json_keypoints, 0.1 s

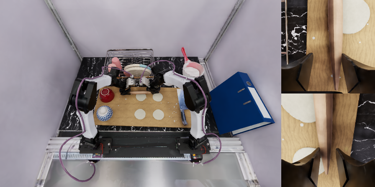R 379 -68 40, 8 45 -89, 100 0 10, 31. L 387 105 42, 9 -74 -67, -99 -1 -12, 56. Camera -121 11 854, 51 1 -86, 0 -100 -1
{"right": {"points": [369.0, -121.9, 147.2, 353.7, -68.1, 38.0, 404.6, -68.1, 42.9]}, "left": {"points": [376.4, 193.5, 122.5, 349.4, 104.6, 37.5, 425.0, 105.4, 46.8]}}

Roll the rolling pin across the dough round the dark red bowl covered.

{"right": {"points": [369.7, -121.8, 142.9, 354.2, -68.9, 33.4, 404.3, -68.8, 37.9]}, "left": {"points": [379.7, 194.3, 124.6, 354.6, 105.4, 39.2, 429.5, 106.5, 49.5]}}
